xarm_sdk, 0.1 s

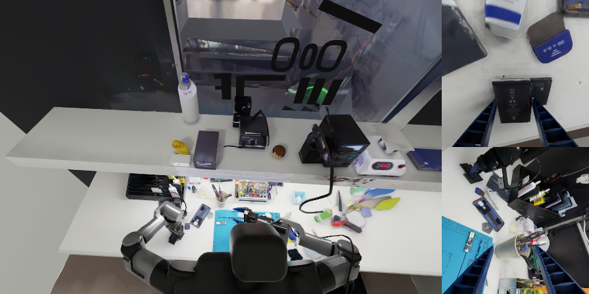R 338 -13 226, 43 80 -42, 66 4 75, 60. L 290 362 20, -15 7 -99, -45 -89 0, 47. Camera -42 78 1303, 64 -1 -77, -1 -100 1
right.set_servo_cartesian([338.1, -13.3, 226.2, 119.6, -30.8, 135.2])
right.set_gripper_position(503)
left.set_servo_cartesian([289.6, 361.8, 20.2, 179.9, 9.4, -27.0])
left.set_gripper_position(397)

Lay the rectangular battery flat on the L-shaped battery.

right.set_servo_cartesian([338.1, -13.4, 226.2, 119.6, -30.8, 135.1])
right.set_gripper_position(505)
left.set_servo_cartesian([288.6, 361.2, 18.8, 179.8, 9.5, -27.3])
left.set_gripper_position(283)
